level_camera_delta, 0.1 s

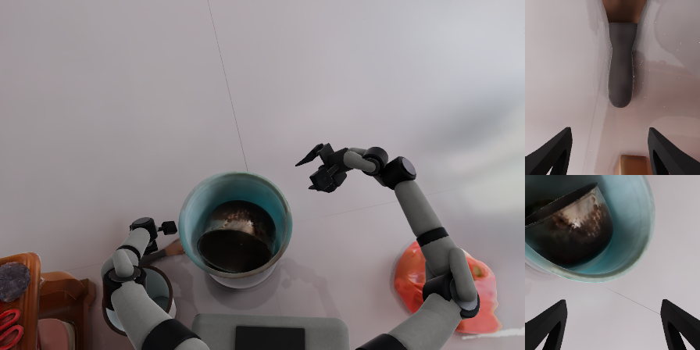R 127 880 465, -70 71 2, -51 -53 68, 69. L -395 1261 385, -19 98 -8, 41 1 -91, 55. Camera 1373, 1 88 47, 100 -1 0

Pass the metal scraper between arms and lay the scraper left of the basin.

R500500500500500500501 L490484502500498501499
